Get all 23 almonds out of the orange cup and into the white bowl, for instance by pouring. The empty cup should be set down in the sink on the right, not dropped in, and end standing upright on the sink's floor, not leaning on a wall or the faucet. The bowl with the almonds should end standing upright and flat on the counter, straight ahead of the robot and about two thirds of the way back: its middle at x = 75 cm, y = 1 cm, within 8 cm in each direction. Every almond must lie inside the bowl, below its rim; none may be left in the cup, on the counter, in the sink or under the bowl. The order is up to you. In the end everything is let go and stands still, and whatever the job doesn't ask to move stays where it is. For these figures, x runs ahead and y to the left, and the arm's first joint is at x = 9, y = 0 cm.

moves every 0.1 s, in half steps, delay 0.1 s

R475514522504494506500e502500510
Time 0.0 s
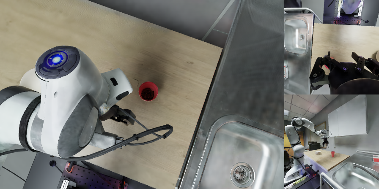C583 R477665250513596476404518523088e432577155

R410548576511480520500e508500536
R319592639522462540500e513504569
R340582620517468536500e510504566
R294602634520462544500e509508589
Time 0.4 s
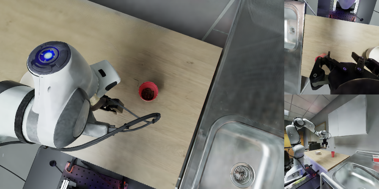C583 R458673264502599485401504512088e433577160

R267608636524462550500e504514600
R319578604520472539500e503512578
R324576586517476536500e499514576
R370552563514482528500e499512556
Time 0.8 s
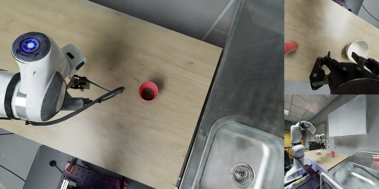C583 R428688280484598493401483496088e433579171

R417528544511488520500e499508537
R459510528508492512500
R486496518506496507500
R494490515505498504500
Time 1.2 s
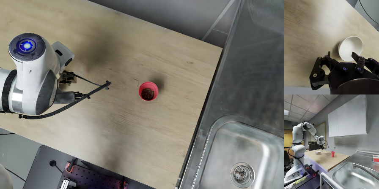C583 R418693284477597496403477491088e433580177

R496490514
R495492511
R496494509
R498496505
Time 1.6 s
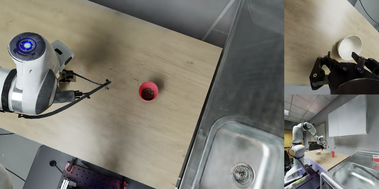C583 R417692285476597497404476490088e433580177

hold
hold
hold
hold
R500512500500500500478
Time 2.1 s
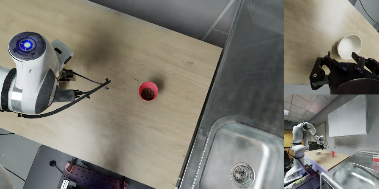C583 R417691285475597497404475490087e433580177

R501524498500500500478
R495548498500500500461
R490572493500500500471
R483584490500500500480
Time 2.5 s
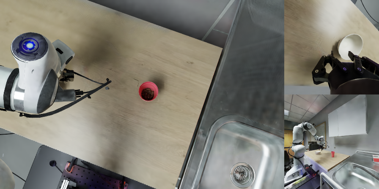C583 R417695286475597498404475490057e433581179

R476586489498500499490
R481560489
R484540491
R488524493
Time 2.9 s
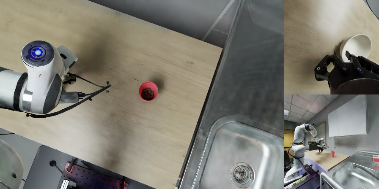C583 R415707285475597497404475490046e434582184

R491512491502500501460
R491506491502500501460
R493504490501500498460
R493504490501500498467
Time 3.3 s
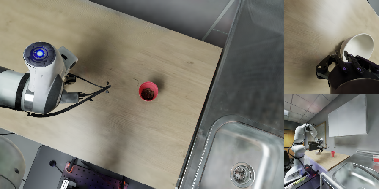C583 R415707286474597497404474490024e434583185

R494504489501500498476
R494504489501500498486
R496502489501500498494
R498504490501500498495
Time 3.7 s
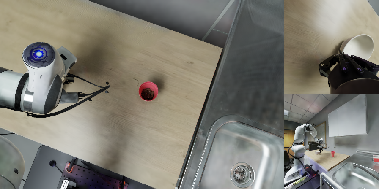C583 R414707286475597497404474490006e433583185

R499504488499500497495
R498504490
R498504490
R498504490
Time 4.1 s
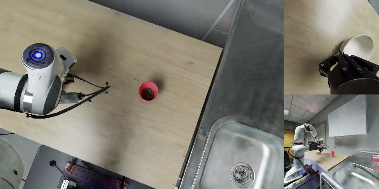C583 R414707286475597498404475489006e433582185

R500504491
R501494494
R501486494
R502464495
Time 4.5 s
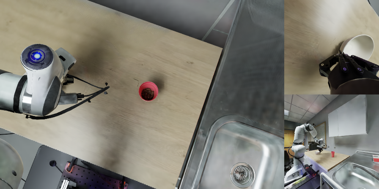C583 R414707285475597498404475489006e433582184

R502444496
R504436500
R507432503
R508444506
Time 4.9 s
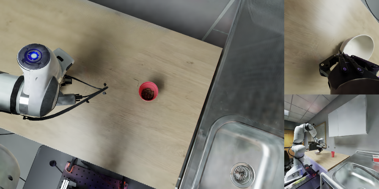C583 R413704283475597497404475489006e433581182

R509456509
R509468509
R510472511
R510474511
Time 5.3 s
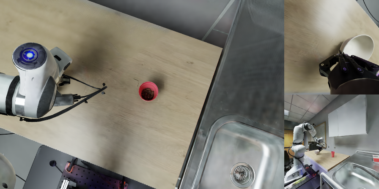C583 R413702283475597497404475489006e432581180

R510474511
R510476511
R509480509
R508490506
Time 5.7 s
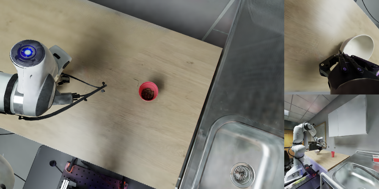C583 R413698284476597497404475490006e432581179

R505498502
hold
R500504500
R498504499
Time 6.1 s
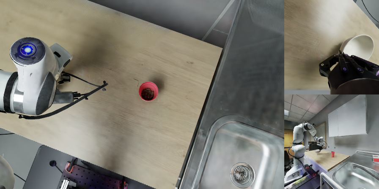C583 R414698284476597497404476490006e433581179

R498504499
R498504499
R498504499
R498504499
R498504499
R498504499
R498504499
R505504502
R513504506
R532502512
R551502518
R573500528
R585500535
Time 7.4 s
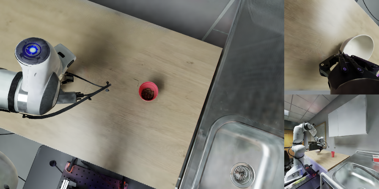C583 R421699285477597497403476492006e434581181

R591500540
R591500542501494503495
R590500544501494503495
R590500544501494503495
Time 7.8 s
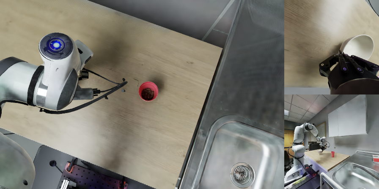C583 R435699290476597498403476492006e437583184

R590500544501494503495
R590502544501494503495
R590502544501494503495
R590502544501494503495
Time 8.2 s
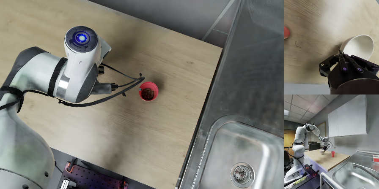C583 R447699294476597498403476492006e441585188

R589502546501494503495
R591500547499494502495
R591500547499494502495
R591502547501494503495
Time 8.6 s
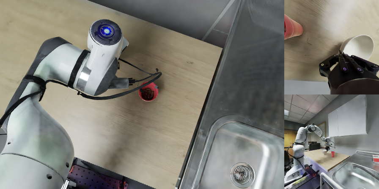C583 R460699298476597497403476493006e445588194

R593502547501494503495
R593502547501494503495
R593502547501492503495
R593502547501492503495
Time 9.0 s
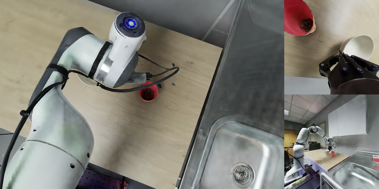C583 R476699303476597497403476493006e451593200

R595504548501492503495
R595504548502494501495
R593504547502494501495
R585506546502494501495
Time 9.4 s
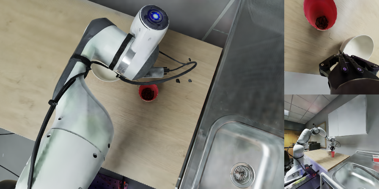C583 R487700307476597497403476493006e455598204

R565504540501494503495
R552512536501492503495
R543518532502492501495
R537520530502492501495
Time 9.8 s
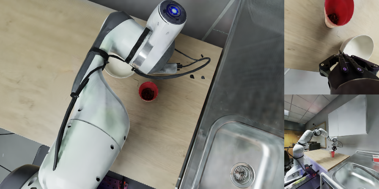C583 R496701310475597497403475493006e460603209

R529522524502494501495
R520522520502494501495
R515520515502494501495
R511518514504494502495
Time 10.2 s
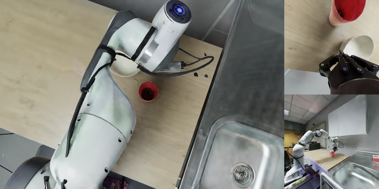C583 R499705312475597496403475493006e462607211

R511514514504494502495
R510514513504494500495
R509514515504494500495
R509510515504494500495
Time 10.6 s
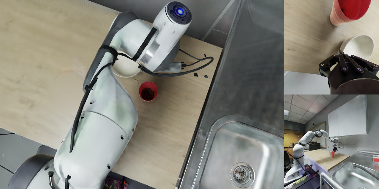C583 R499707311475597495404475493006e462608212

R509508515504494500495
R509508515504494500495
R509508515504494500495
R509508515504494500495
R509508515504494500495
R507506514504496500495
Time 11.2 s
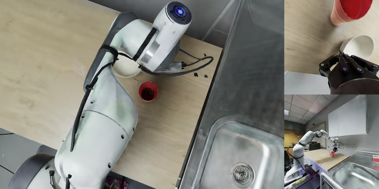C583 R499707312475597496404475491006e462609212

R506506511
R503506508
R502506505
R501506503
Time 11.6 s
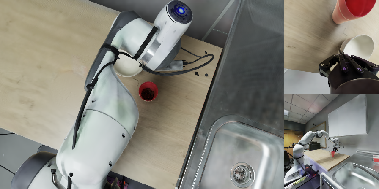C583 R500708313475597496404475490006e463609213

R501506503
R501506503
R499506502
R499506502
R499506502
R499506502
R499506502
R499506502
R499506502
R499506502502500501535
R499506502502500501535
R499506502502500501533
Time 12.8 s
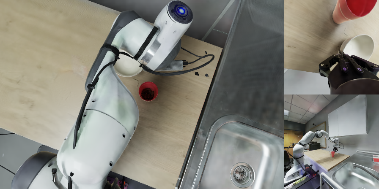C583 R500709313476597497404475490017e463610213

R496496498499500502524
R495484498499500502514
R495476498502500501505
R493478497
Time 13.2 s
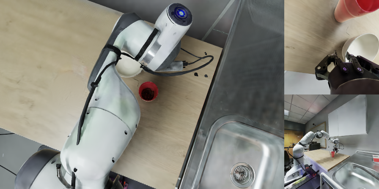C583 R501710314476597498404476490040e463611214

R492482492
R493488490
R492494488
R492500488
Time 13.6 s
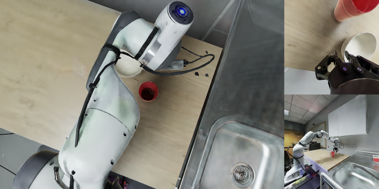C583 R501708314476597498404476490040e463610213

R493502490
R495502491
R500492496
R503480499
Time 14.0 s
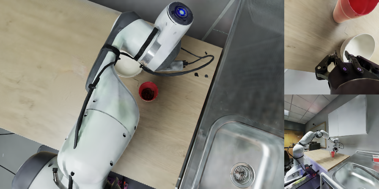C583 R500708313475597497404475490040e463609213

R511454500
R519432502
R526414501495498498500
R529406498492496494500
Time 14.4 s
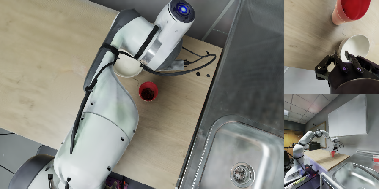C583 R500699312474597496404474489040e462607211

R526422490484490491508
R523444482479486484508
R518470473470480478513
R514488469466476474507
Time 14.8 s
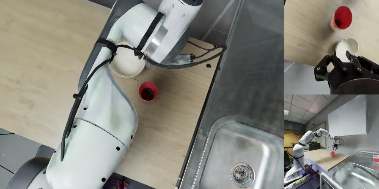C583 R501689307477596487404475486049e461607211

R512498468463474470512
R513502471464472469506
R515504472464472467512
R516502470465470465507
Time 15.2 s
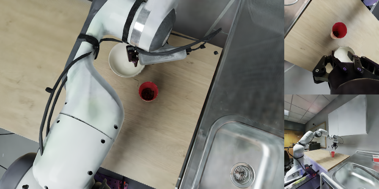C583 R499687300490594467405482476061e457607214

R516500470465470465514
R516496468467470466509
R517500481477478472507
R517500481479478473506
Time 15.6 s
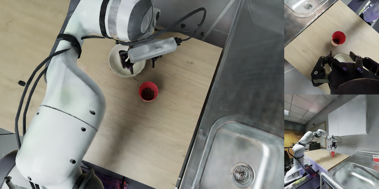C583 R498686294508588453407490465075e452608216

R519498478480480476506
R517496477480480476505
R514494482485484480500
R511490485489486480505
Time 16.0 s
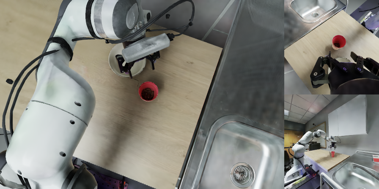C583 R498687291519582446410493458082e449607217

R511488485489486480505
R512486483489484480500
R510488487490486483500
R511490490492486483500
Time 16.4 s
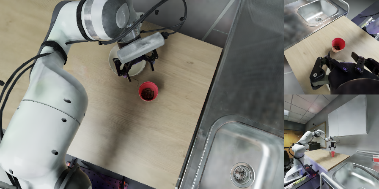C583 R497686288526578443412495453087e446606216

R512490492494488484500
R515490496495490487500
R514492502499492488500
R515492506500494489500
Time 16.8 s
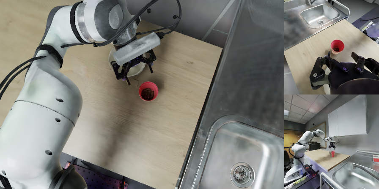C583 R497685286530575441413496450087e445605215

R516492509500496489500
R515494511502496490500
R515494511502496490500
R510496511501496492500
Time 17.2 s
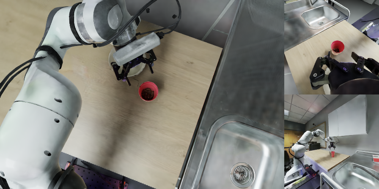C583 R498685285532574441414497449087e445605215

R509500510502498495500
R505502509
R504504506
R503504503
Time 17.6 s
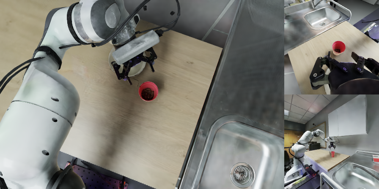C583 R499684286534574442415499448087e444605215

R501504503
hold
hold
hold
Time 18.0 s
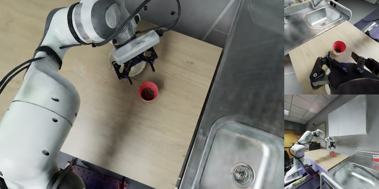C583 R499684287535574442414500448087e444605215

hold
hold
hold
hold
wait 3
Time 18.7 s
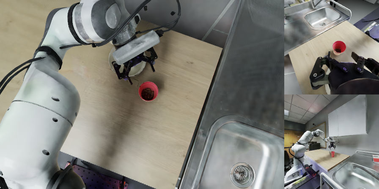C583 R499685287535574442414500449087e444605215

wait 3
R502506496
R504512491
R513530475
R520546461
R525558448
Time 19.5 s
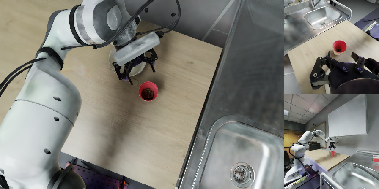C583 R500688286534574442414500449087e445605215

R527558438
R526550437
R523540438
R514522447
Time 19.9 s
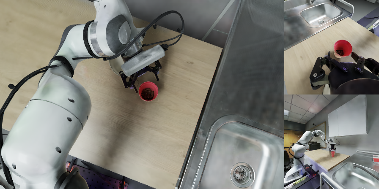C583 R504699280534574442414499449087e447604214

R510508457
R505496469
R502488477
R502486481501498498460
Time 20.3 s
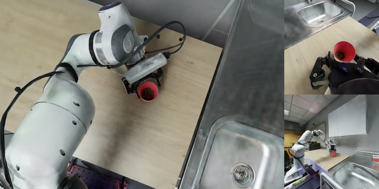C583 R505702276533574442414499449086e447602213

R501486483501498498460
R503488484501498498460
R502488486501498498460
R501490487501498498460
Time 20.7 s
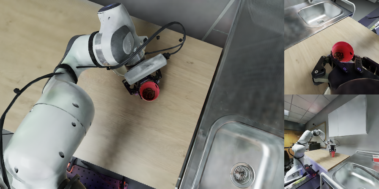C583 R505702275534574442414499449070e447601212

R500490489500498500460
R501494494500500500460
R501496498
hold
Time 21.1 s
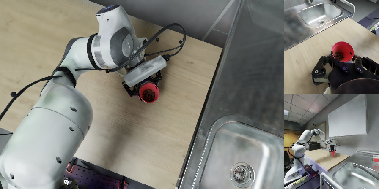C583 R505700274534574442414500448070e447600210

hold
R501502503
R498488504
R498474504
R483438508
R468406512
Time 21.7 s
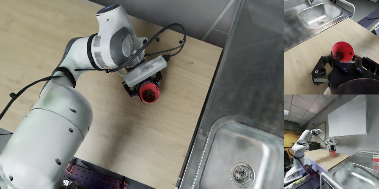C583 R505699274535575443414500448070e446599209

R448380519
R431368522
R434390521
R443416516496500505490
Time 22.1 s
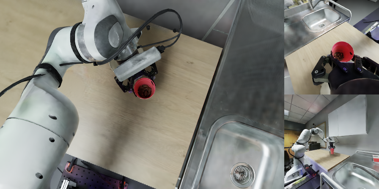C583 R497680277537574444415503448070e443596206

R463452510495500507490
R481478505495500507490
R488494501494502508490
R491496500494502508490
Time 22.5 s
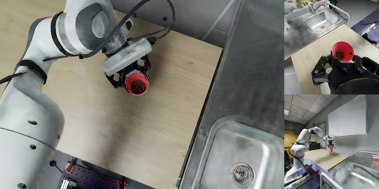C583 R495676278538574444415504448070e441594205

R491496500494502508490
R490498502494502508490
R491500505497502507490
R492502508498502505490
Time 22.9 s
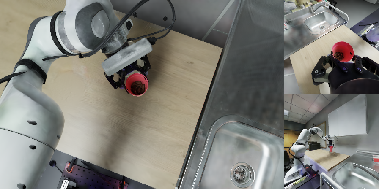C583 R494675278536574443415501448070e441595205

R497504507
R498504505
R501504503
hold
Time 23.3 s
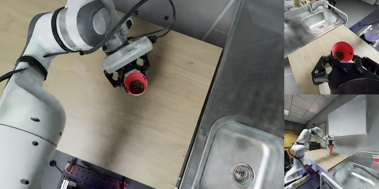C583 R494676278534574442414500449070e442596207

hold
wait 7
R497500503504498502490
R494500508507498503490
R486504522517496510490
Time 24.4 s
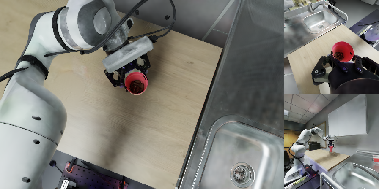C583 R493676279534575443414499449070e442596206

R482506536526494516490
R477510551537492521490
R475512557541490525490
R472516558545488526490
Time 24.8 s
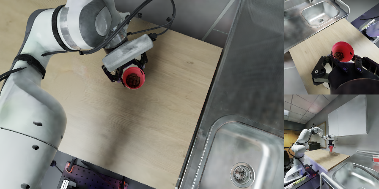C583 R490677286528584454415499447070e443594204

R469516556546488529490
R467518555546488529490
R465518555546488529490
R465518555544488530490
